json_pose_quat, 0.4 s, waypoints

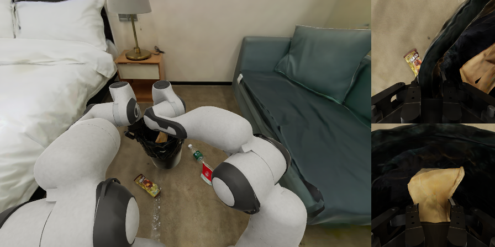R 586 146 347, 22 6 -97, -19 -98 -10, 40. L 491 261 357, 4 -8 -100, 50 -86 9, 23. Camera -56 46 980, 73 -3 -68, -2 -100 2
{"right": {"position": [0.586, 0.146, 0.347], "rotation": [0.039, -0.989, 0.099, -0.107], "gripper": 0.040}, "left": {"position": [0.491, 0.261, 0.357], "rotation": [0.043, 0.965, 0.258, 0.010], "gripper": 0.023}}

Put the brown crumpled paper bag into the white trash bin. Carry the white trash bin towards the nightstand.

{"right": {"position": [0.583, 0.154, 0.271], "rotation": [0.063, -0.987, 0.099, -0.113], "gripper": 0.000}, "left": {"position": [0.490, 0.262, 0.357], "rotation": [0.043, 0.965, 0.258, 0.011], "gripper": 0.000}}
